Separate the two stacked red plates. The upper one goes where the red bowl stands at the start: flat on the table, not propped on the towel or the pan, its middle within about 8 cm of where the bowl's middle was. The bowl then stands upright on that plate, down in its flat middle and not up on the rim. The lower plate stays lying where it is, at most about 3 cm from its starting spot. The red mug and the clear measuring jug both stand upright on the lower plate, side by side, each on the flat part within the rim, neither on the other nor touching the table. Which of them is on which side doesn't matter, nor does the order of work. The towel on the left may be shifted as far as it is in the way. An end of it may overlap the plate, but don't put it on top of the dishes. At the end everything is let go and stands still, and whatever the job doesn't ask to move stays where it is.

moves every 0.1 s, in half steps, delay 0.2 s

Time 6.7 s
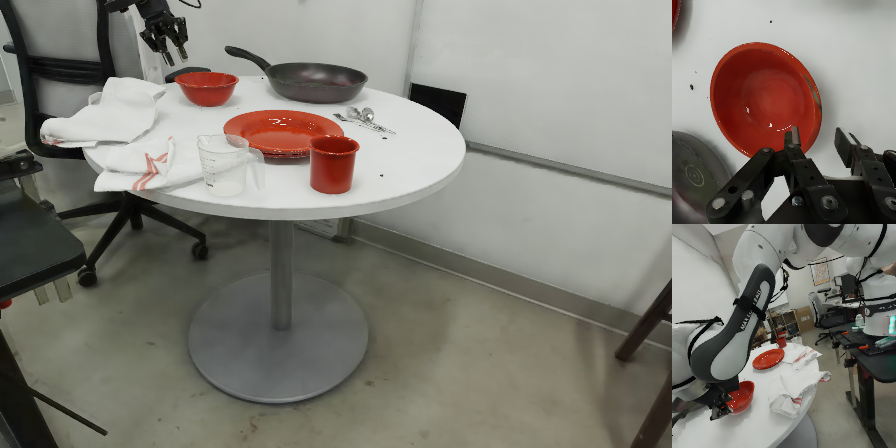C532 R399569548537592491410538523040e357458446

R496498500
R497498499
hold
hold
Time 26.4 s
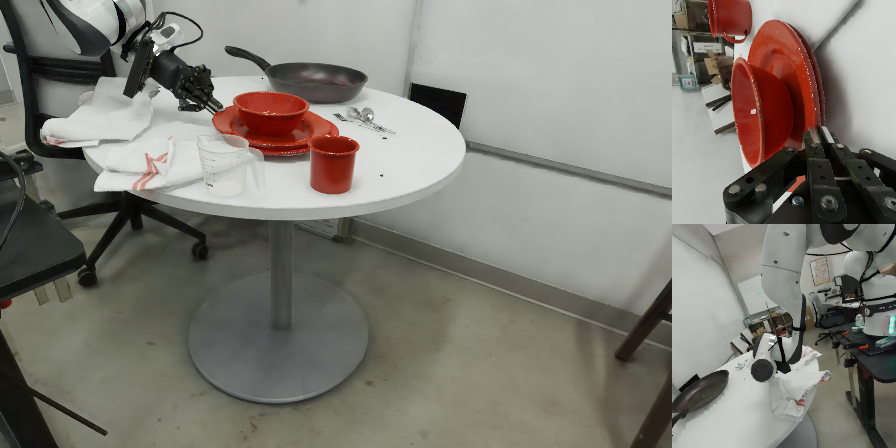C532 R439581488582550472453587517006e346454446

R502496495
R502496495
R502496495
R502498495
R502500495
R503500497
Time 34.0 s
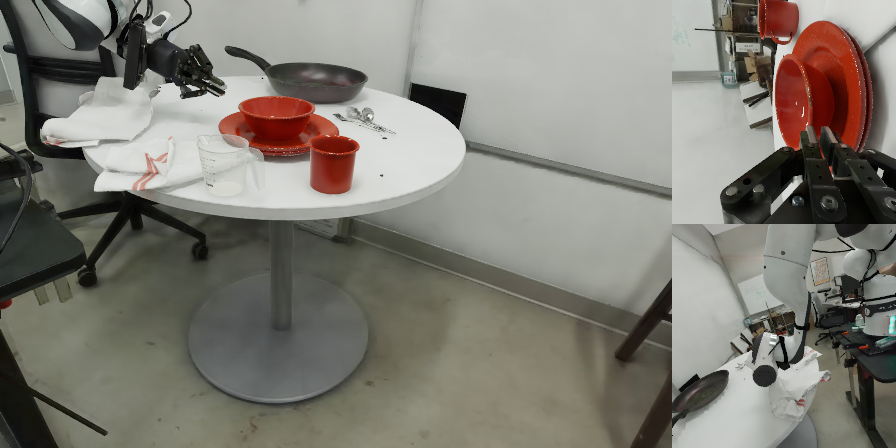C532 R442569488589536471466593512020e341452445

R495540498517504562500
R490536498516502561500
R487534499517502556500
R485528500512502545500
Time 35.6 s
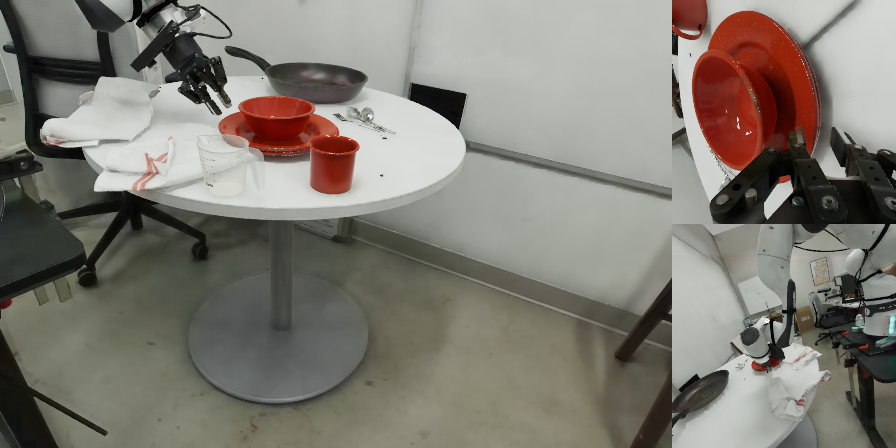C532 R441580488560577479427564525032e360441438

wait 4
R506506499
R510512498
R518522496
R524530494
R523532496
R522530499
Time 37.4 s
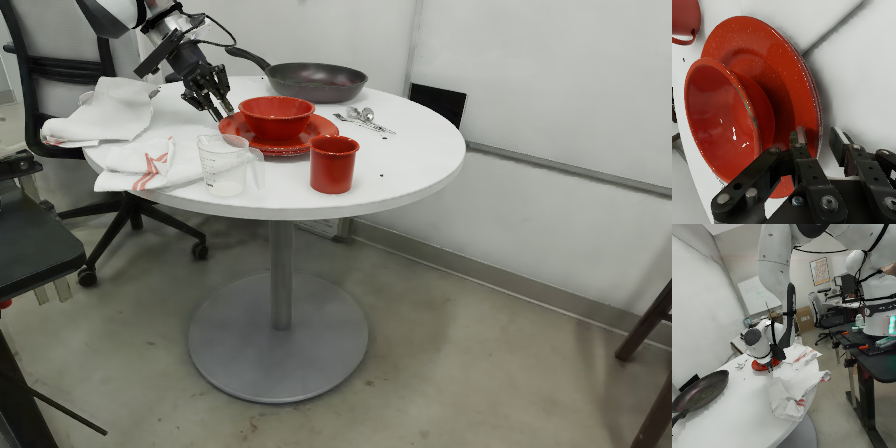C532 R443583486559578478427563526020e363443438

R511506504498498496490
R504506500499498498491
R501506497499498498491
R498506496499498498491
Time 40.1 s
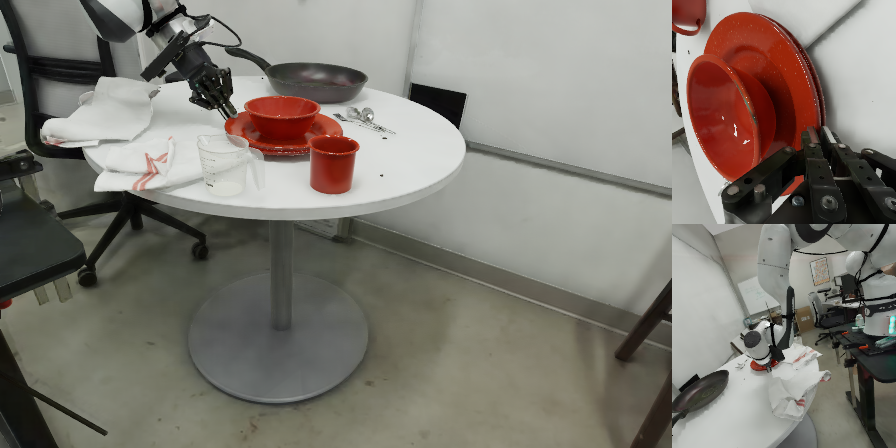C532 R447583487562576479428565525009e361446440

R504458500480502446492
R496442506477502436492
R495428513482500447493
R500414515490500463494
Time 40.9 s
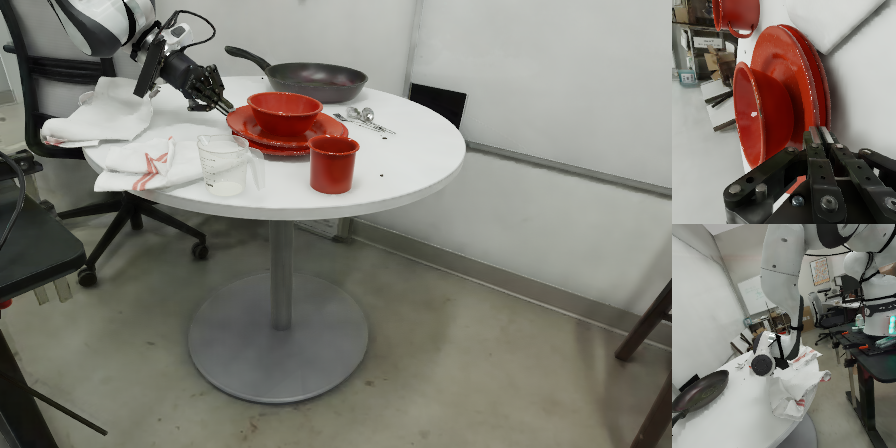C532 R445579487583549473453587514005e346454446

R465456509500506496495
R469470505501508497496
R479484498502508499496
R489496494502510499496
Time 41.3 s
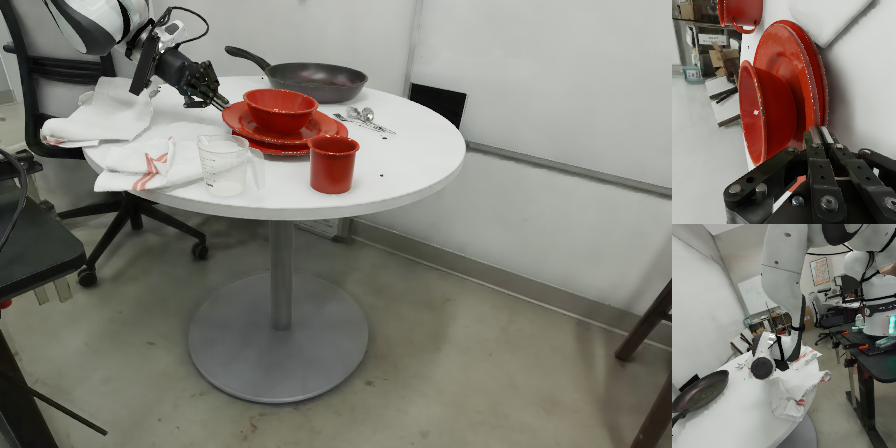C532 R441578490584548474454588513005e344455446

R492502493501510502496
R493506494501508502496
R493502494501508502496
R492498497499508503495
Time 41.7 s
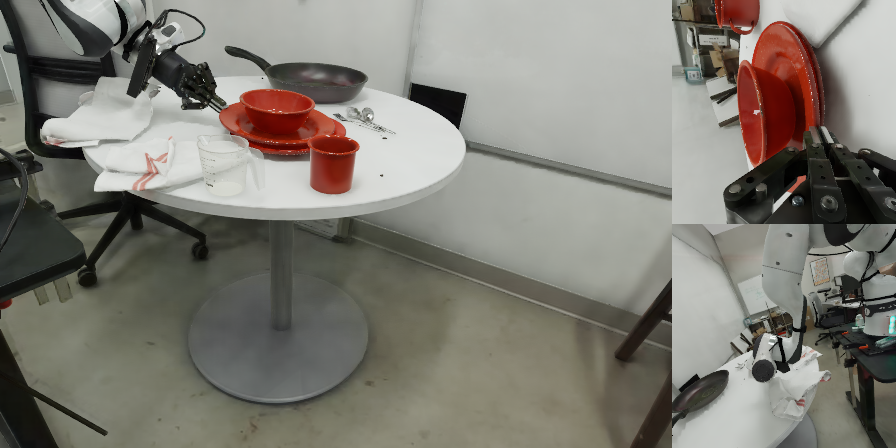C532 R441580490584547474455588514005e344455447

R493494499499508503495
R491494500500506504495
R491494500500506504495
R490494498500506504495
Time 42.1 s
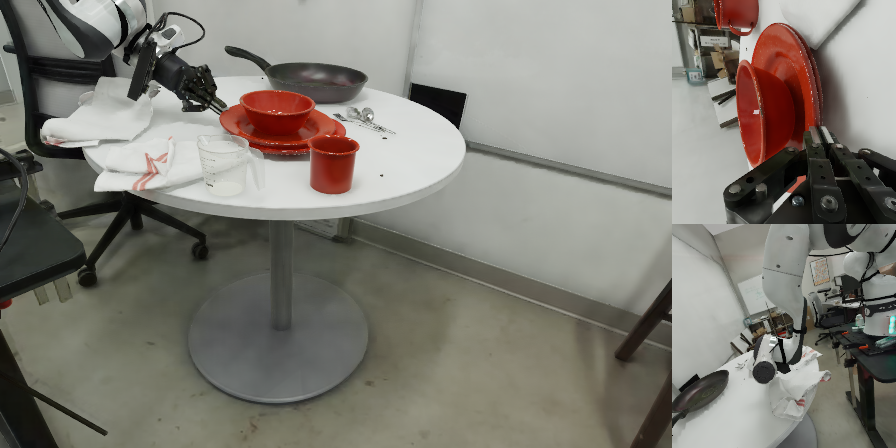C532 R441580489584547474455588515005e344456447

R490494498500506504495
R492494497500506504495
R491492495
R494492496
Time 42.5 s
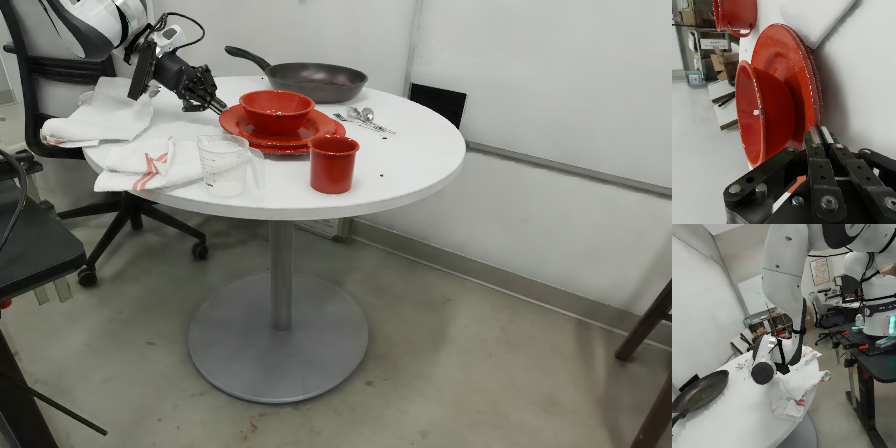C532 R441580490584547472455588516005e345456447

R496494495
R498494495
R498494495
R498494495
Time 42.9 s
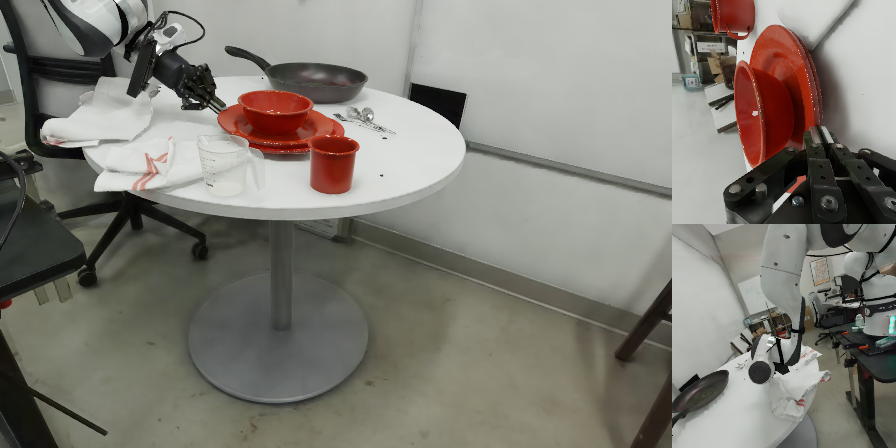C532 R440580490582549471454587516005e345455447

R499494494
R499486494
R499476494
R498462496
R499450498
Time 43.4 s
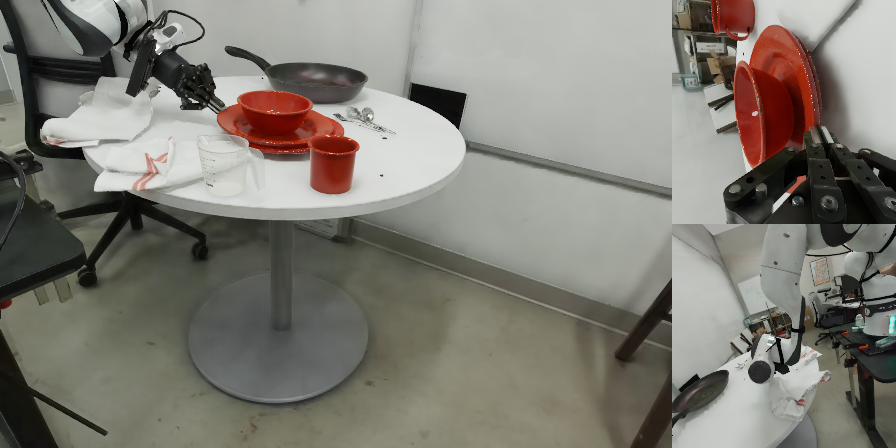C532 R440580490582549471453587516005e345454446

R490454502
R480460505
R478474505
R480486505499500494496
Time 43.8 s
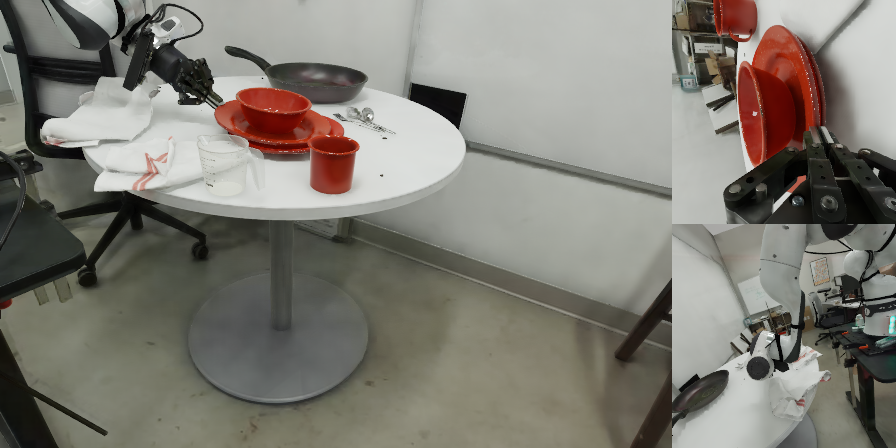C532 R438577490581551471452586517005e345452445

R490498502499500494496
R500508500499500494496
R506512499499500494496
R511516500501500493496
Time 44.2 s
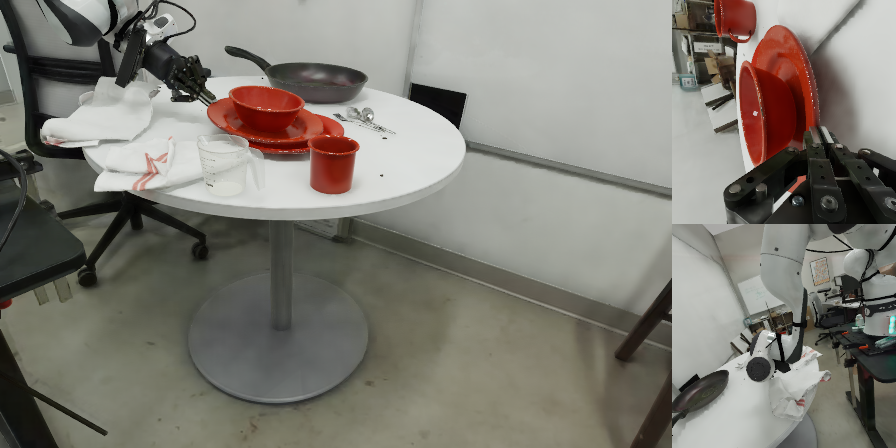C532 R434577490581551471452586516005e344451445

R512514501501500493496
R512512503501500493496
R513508505501500493496
R514506507501500493496
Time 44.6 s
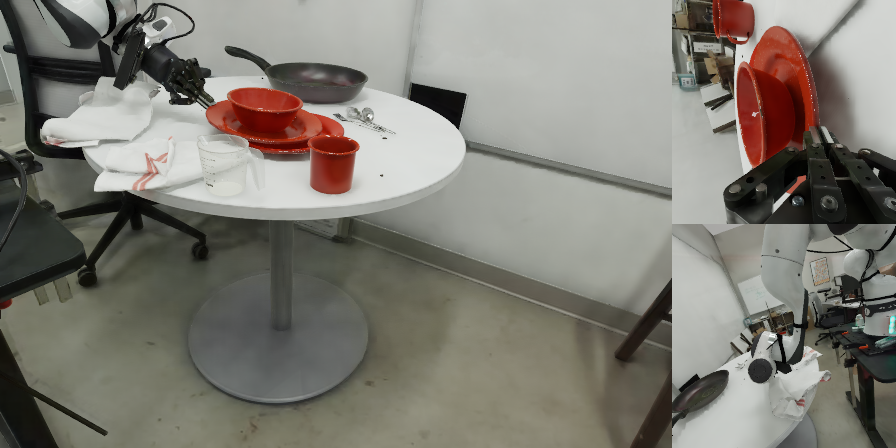C532 R434578490581551471452586515005e343451445

R514506507501500493496
R514506507501500493496
R512506508503500492496
R512504508502500495496
R510502508
R506500508
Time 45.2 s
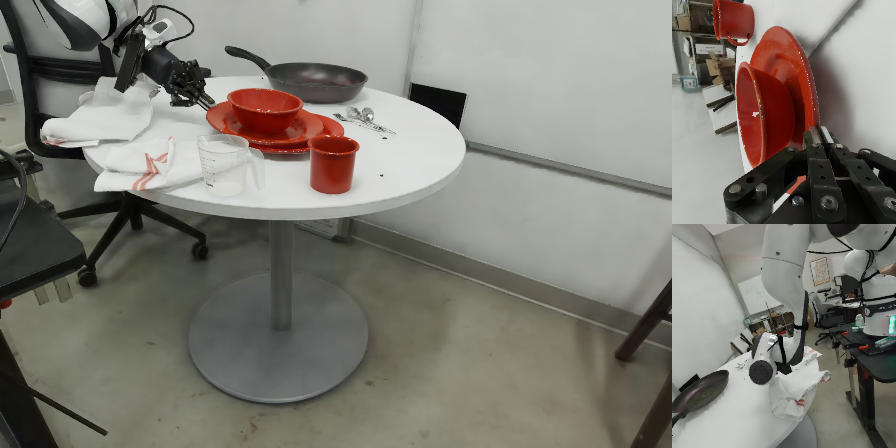C532 R435579489582549470453587516005e343452446

R503498507
R499496507
R498496505
R497496503
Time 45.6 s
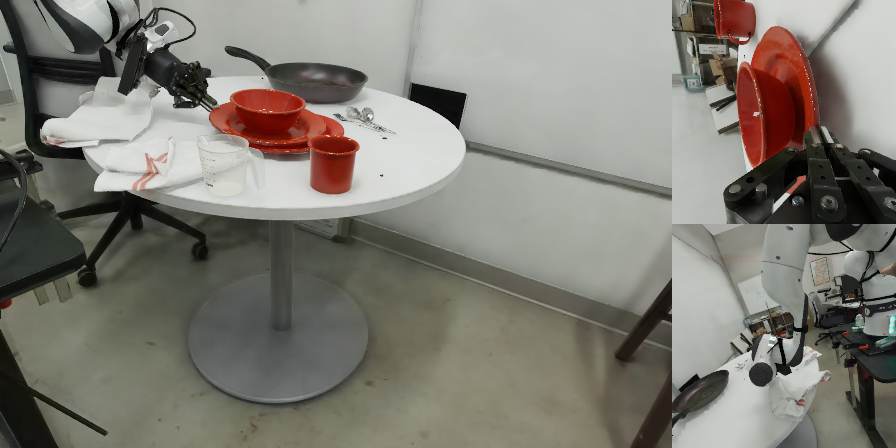C532 R436579490583548471454588516005e343454446

R499496503
hold
hold
hold
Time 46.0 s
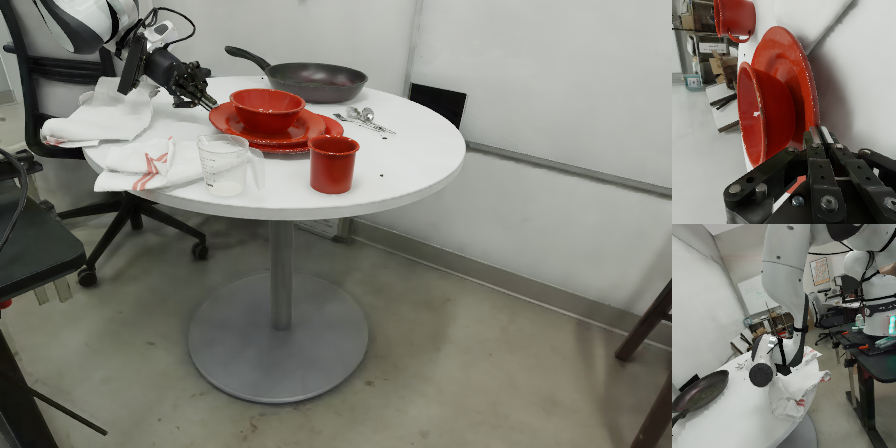C532 R436579490583548471454588515005e343454446

hold
hold
hold
hold
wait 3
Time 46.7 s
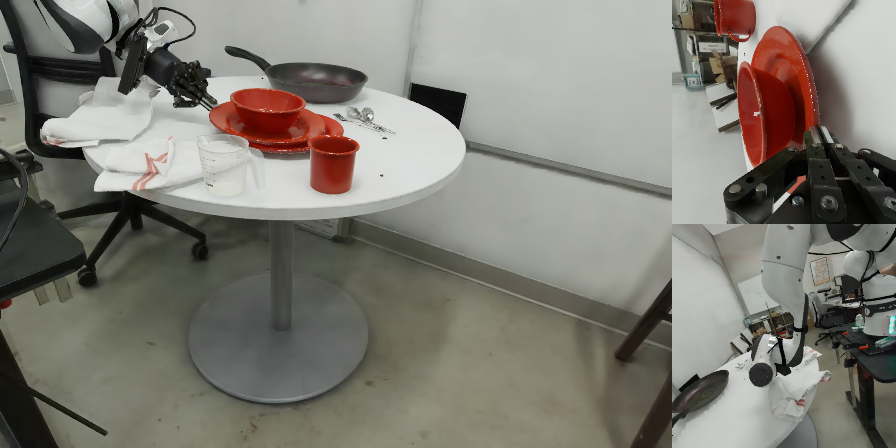C532 R436579491583548471454588516005e343454446

hold
hold
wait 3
R498500496500500500522
R498500496500500500522
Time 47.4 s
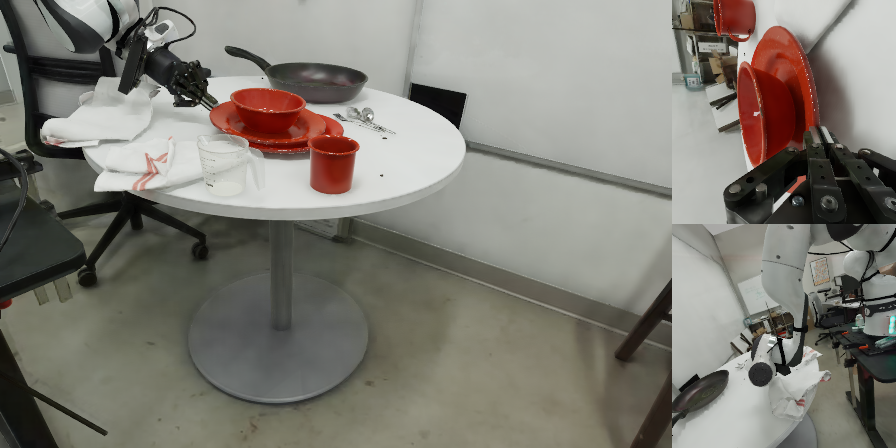C532 R436579491583548471454588516005e343454446

R498500496500500500521
R498502495500500500512
R497508493
R498510490
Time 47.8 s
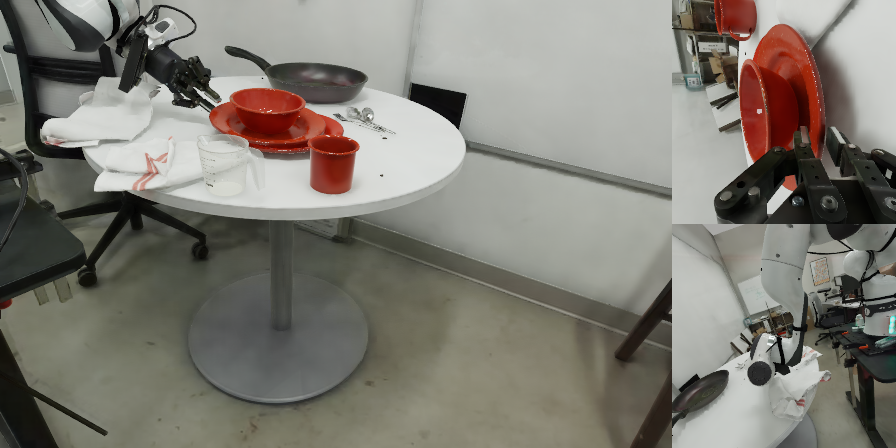C532 R436578491583549472454587517027e343453446

R497510493
R498508496
R498506501
R499504503
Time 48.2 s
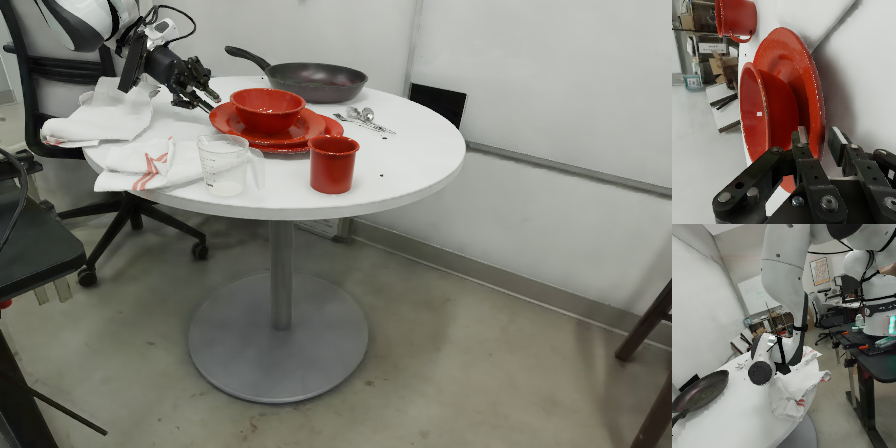C532 R436578490583548471454588516027e343453446

R499504503
R501504502
R511510506
R521516508
R528518509
R533520514
R529516515
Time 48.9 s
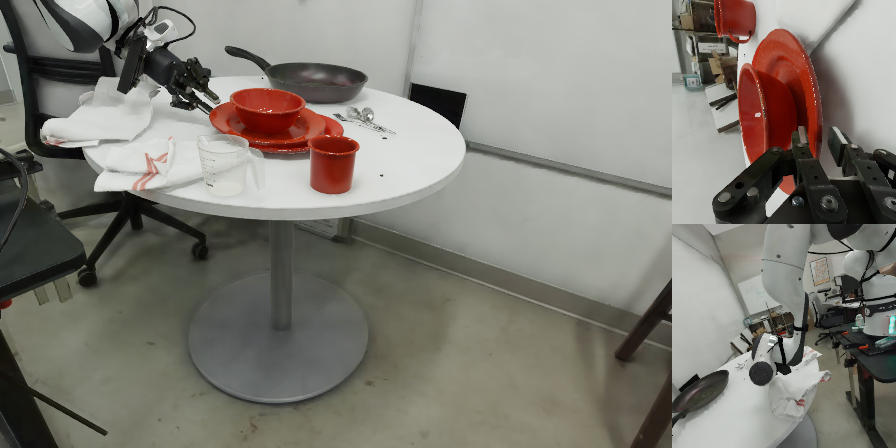C532 R437579489582549471454587516027e343454446

R523512516
R518508516
R514504516
R514504516500498500473
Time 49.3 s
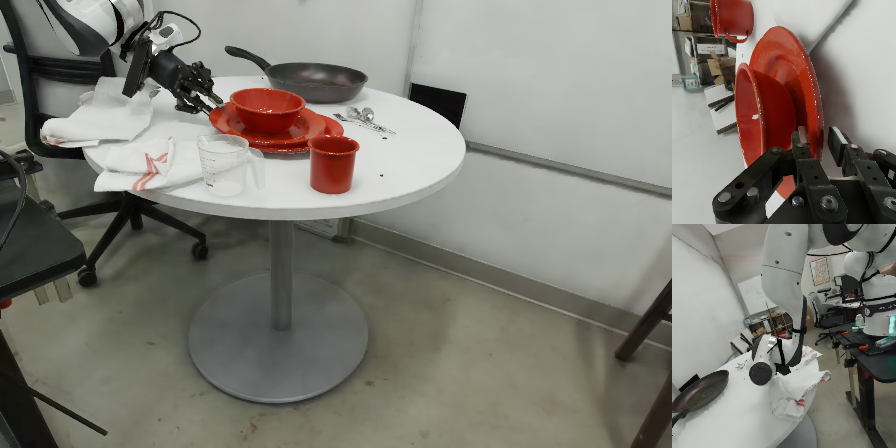C532 R438581490582549471454587516027e345455447

R512504512500498500473
R510504507498498501476
R506502504498500501485
R501500502497500499493
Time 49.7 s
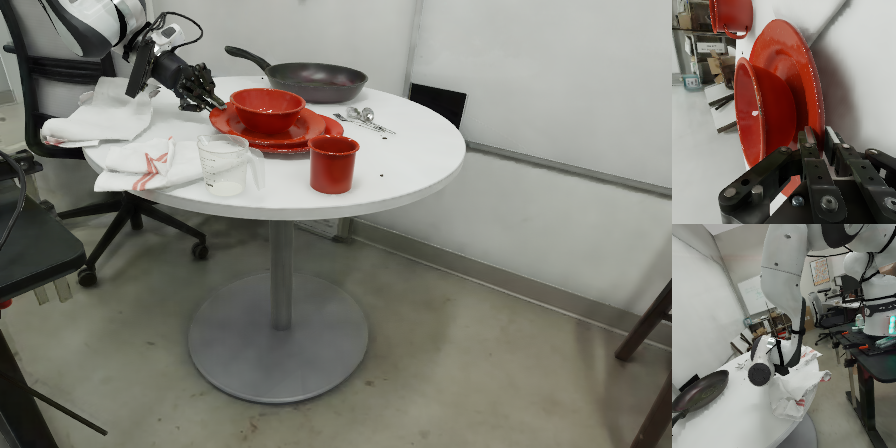C532 R440581491583549471454587516007e345456447

R498500501498500501494
R496500502500500500493
R496500500
R496500500
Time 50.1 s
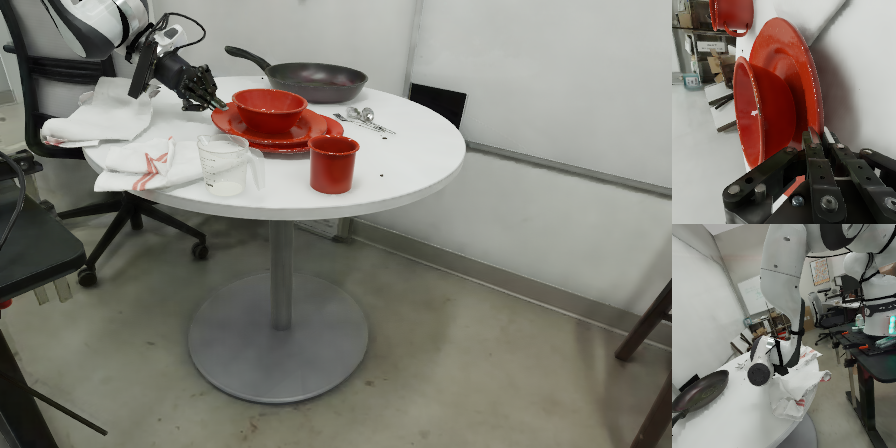C532 R440581491583549471454587516007e346457447

R496500500
R496500500
R496490500498500495494
R496480500494500487493
R496454500492500477493
R498430501489500470494
R500418500490500469494
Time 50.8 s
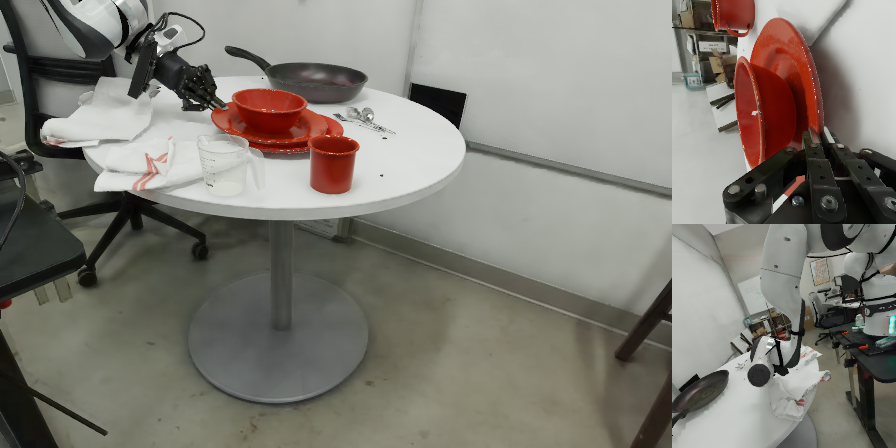C532 R440580491584545470457589514006e344457447

R506410499494500472495
R513416499496500476495
R521416493496502476494
R524420489496504477494
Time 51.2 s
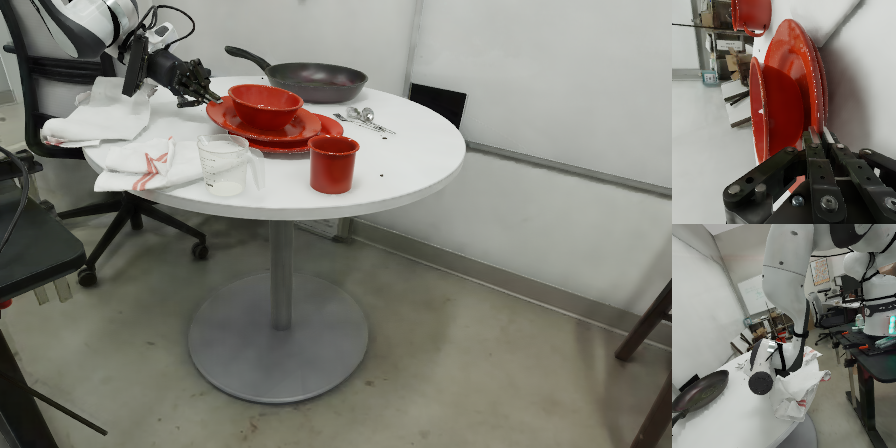C532 R437577493587540470462592511007e341458447

R524426489497504479493
R522430490498504481493
R520430491498502481493
R518432492498502481493
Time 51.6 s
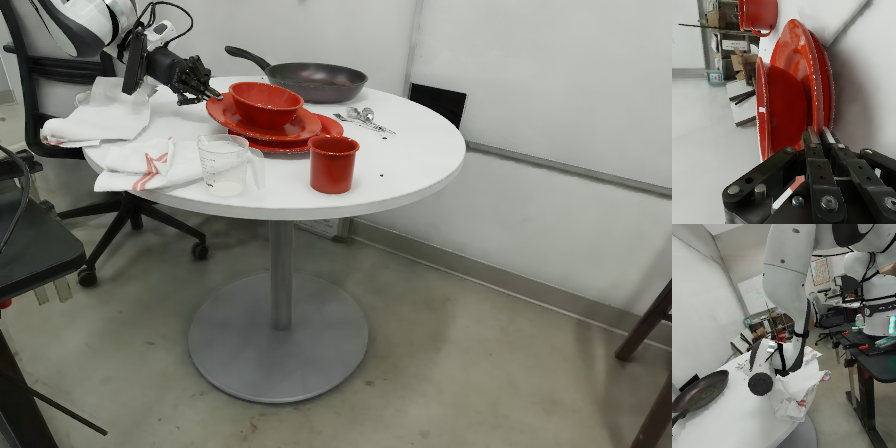C532 R438575492588537470464593510008e340458447

R514440492500502485492
R506458493502502490491
R500476491502502495490
R497492488500502500489
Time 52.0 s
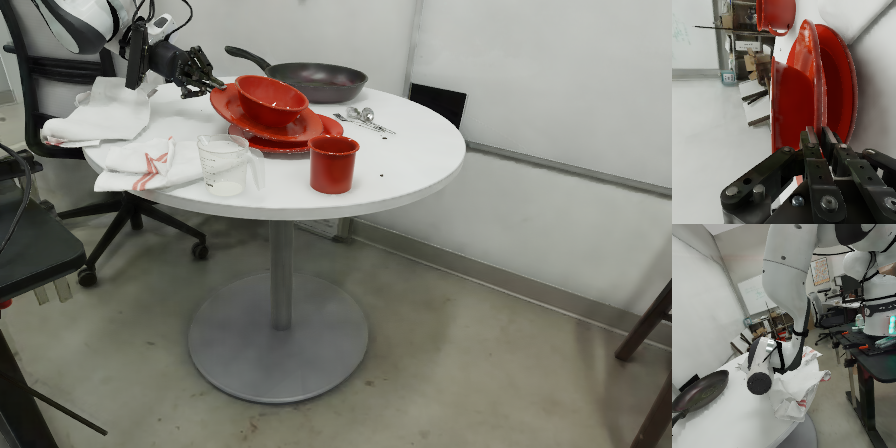C532 R440568493590531469471595509012e339457447

R497502488501502502488
R499506492
R498508496
R498508501
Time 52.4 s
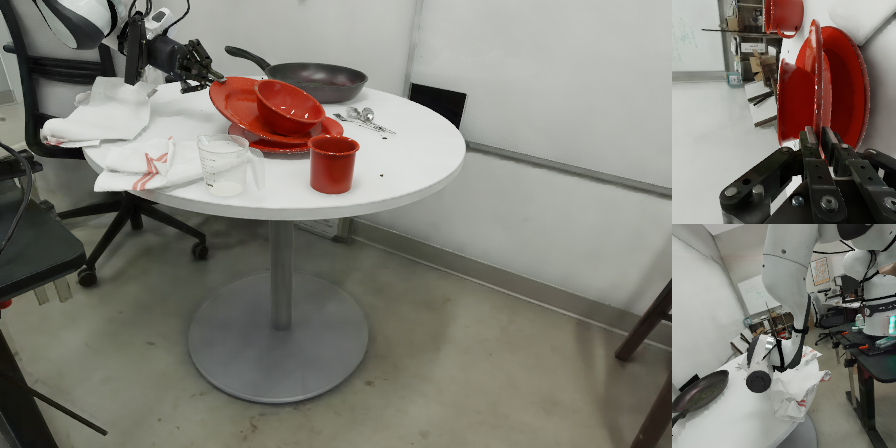C532 R440566491590530468472595510013e338455447

R498508501
R499508503
R499508503
R499508503
R499508503
R499508503
R499508503
R499522503501500508490
R499536503505500515490
R498556501507500525490
R500570500510500531490
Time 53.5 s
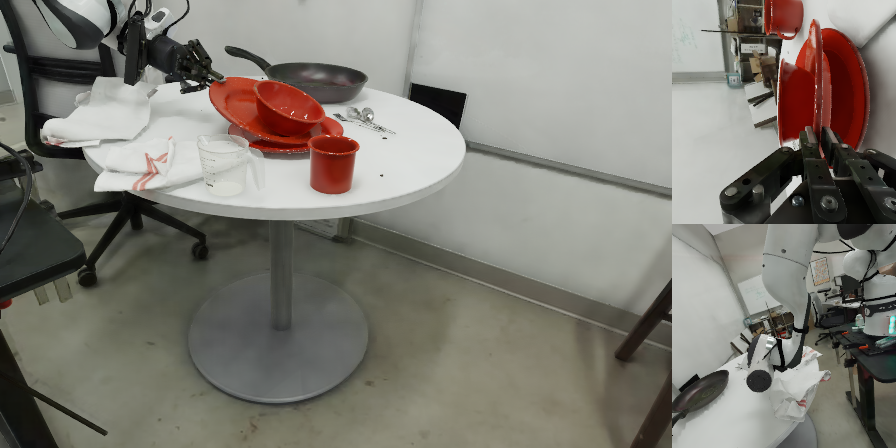C532 R440567492590531469470595511012e339455447

R500570496509502529490
R500566496507502525491
R496554495504502518493
R495546498502502514494
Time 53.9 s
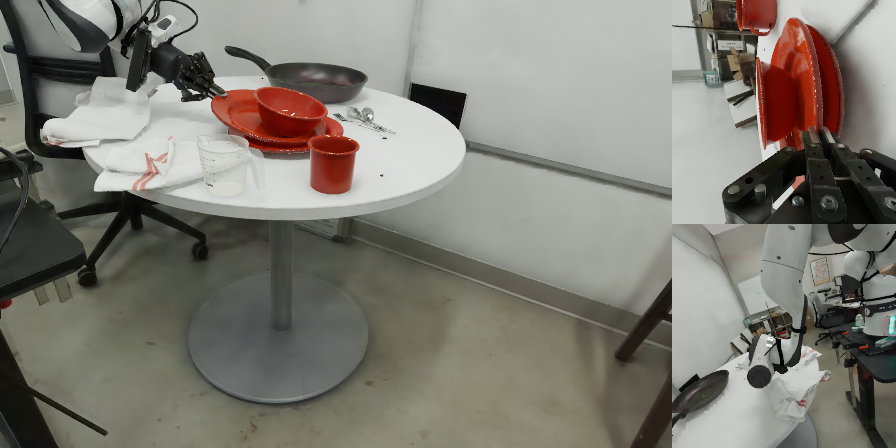C532 R441576492585544471459590515006e343455447

R494536501500500511495
R493532503500500511495
R493530503500500509519
R493530503500500509519
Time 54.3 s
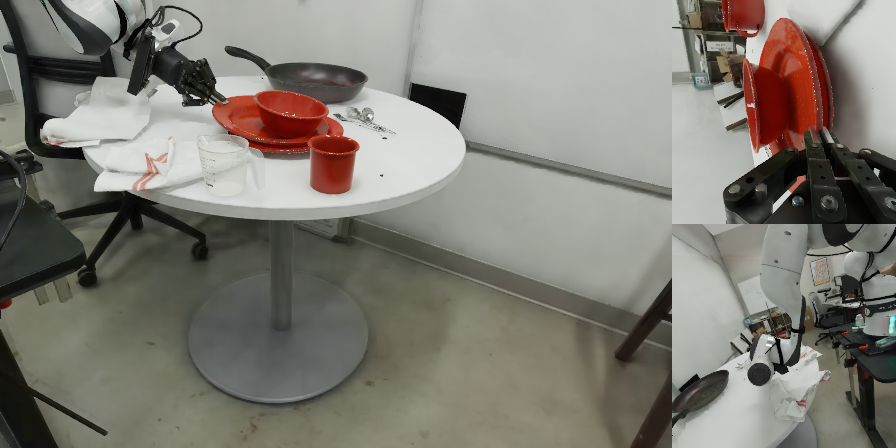C532 R441577491584545471458589516005e345455447

R493530503500500509518
R495528502500500509509
R498522501499500507500
R498520501
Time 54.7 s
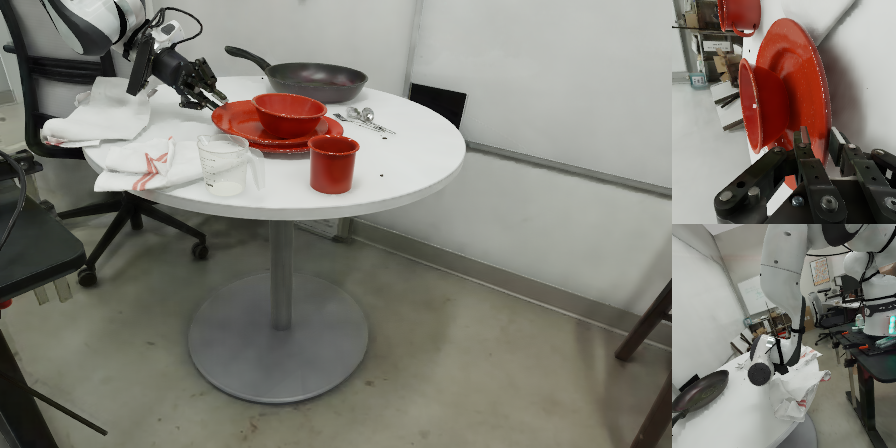C532 R440579491584547472456588516024e345455447

R499516503
R499514503
R500510504
R502506504
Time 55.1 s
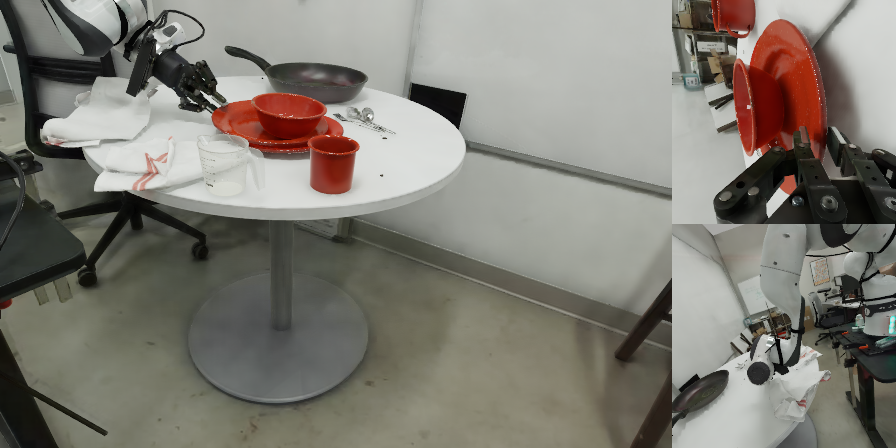C532 R440580491582549471454587516024e346456447

hold
R506502499
R514504496
R515506495
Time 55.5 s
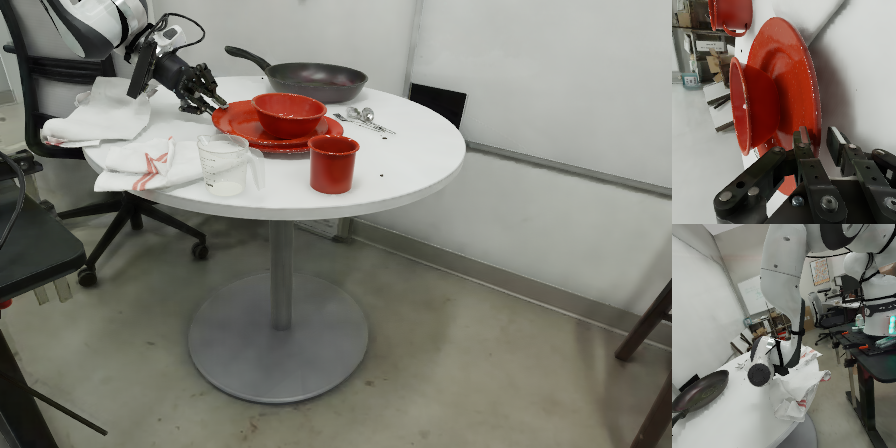C532 R440582491582549471454587516024e346457447

R517506494
R512504497
R508500499
R504496500
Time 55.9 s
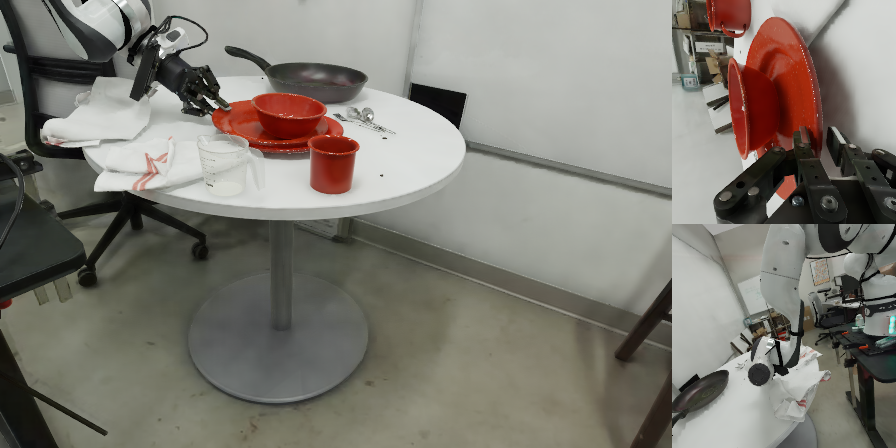C532 R442583491582549471453587516024e347458447

R503496501
R503494501499498498476
R503496501499498498476
R503496501499500498478
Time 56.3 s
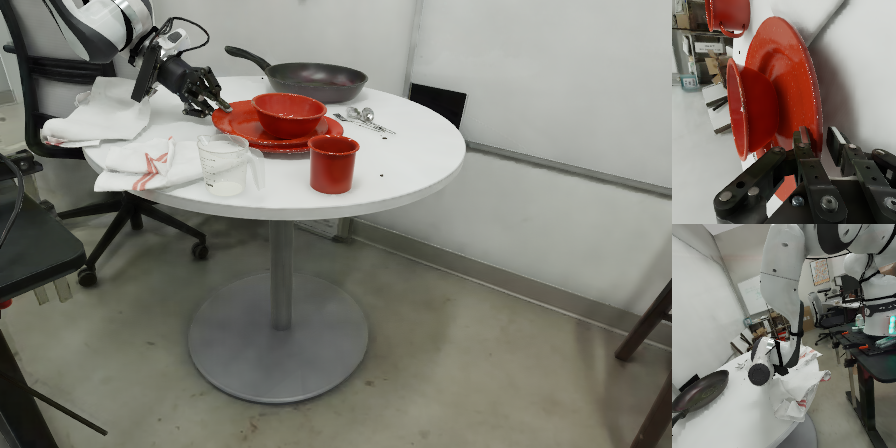C532 R442583491582549471453587516022e347458447

R501498502499500498488
R494502501500498500493
R494502501500498500493
R494502501500498500493
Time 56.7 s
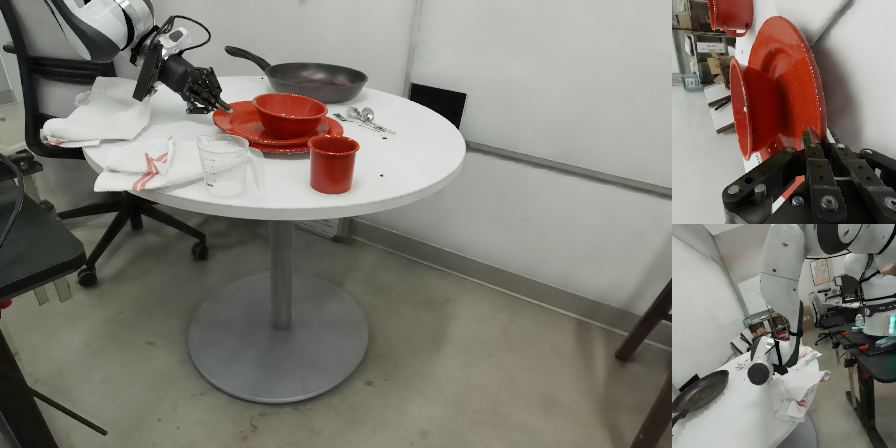C532 R443582491582549471454587516007e347458447

R494502501
R496502500
R496502500
R497502497
R498494496499502494493
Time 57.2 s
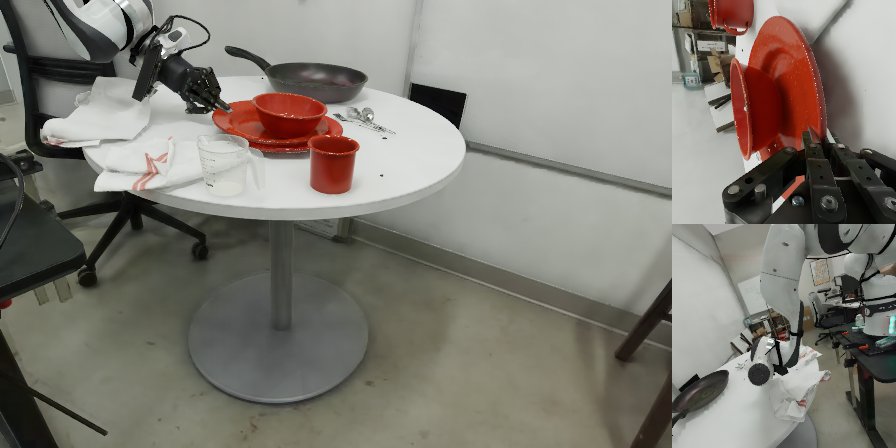C532 R443582491583548471454588515007e347458447

R498486496497502488493
R500476496494502481493
R500466496493502475493
R505454498491502471493
R509442500492502468494
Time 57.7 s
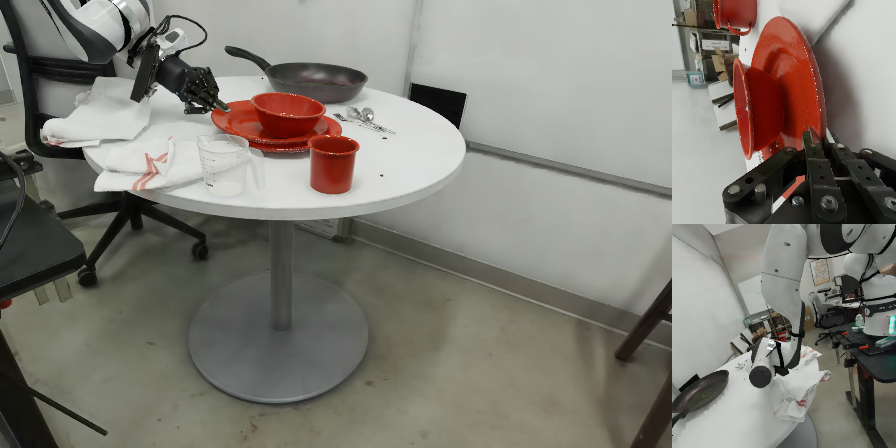C532 R441582491585544471458590513006e345459448

R514438502493502470495
R520434504497504473495
R522440505498504477495
R526440504499504478495
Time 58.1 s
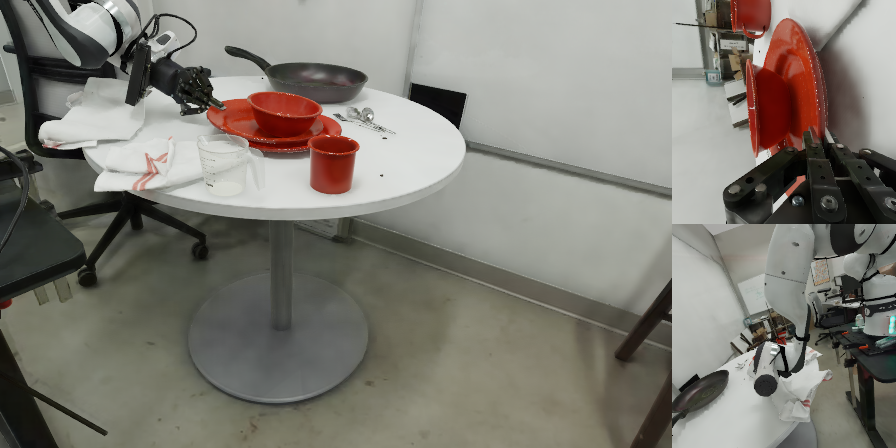C532 R439580490588538471463593510006e341461448

R528440503497504479495
R528440503497504479495
R528440503497504479495
R528440503497504479495
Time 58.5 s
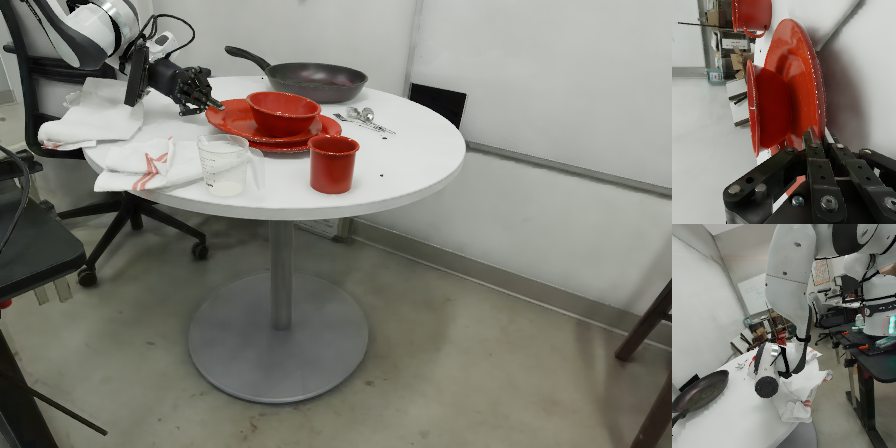C532 R439581490588537471464593510006e340462448

R525444502498504481494
R520454500500504485494
R514468496500504489494
R506484493498502495493
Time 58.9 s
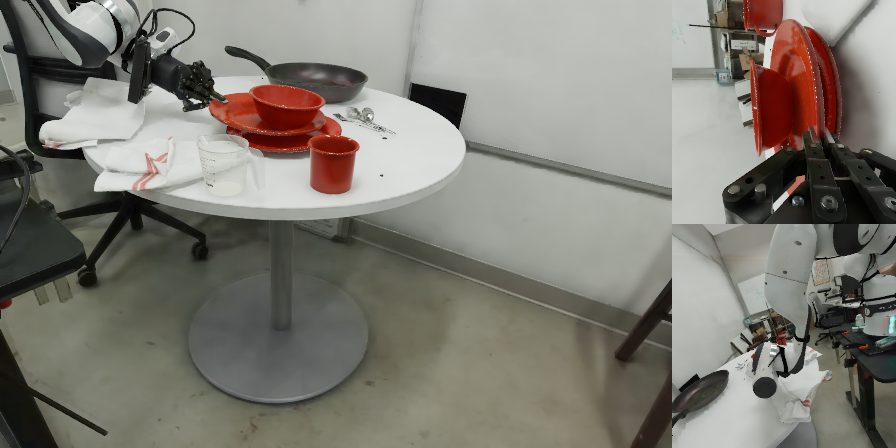C532 R442574491590531470471595510007e340462448

R501496493
R499502494
R498504496
R498504496
